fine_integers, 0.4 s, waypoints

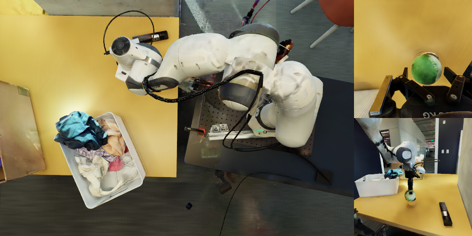R 652 -67 113, 1 0 -100, -84 -53 -1, 88. Camera 392 170 1122, 2 -7 -100, -97 -23 0
65185,-6696,11252,-27484,15132,-124,8800

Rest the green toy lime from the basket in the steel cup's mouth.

64153,-6701,19541,-27518,15238,113,8800
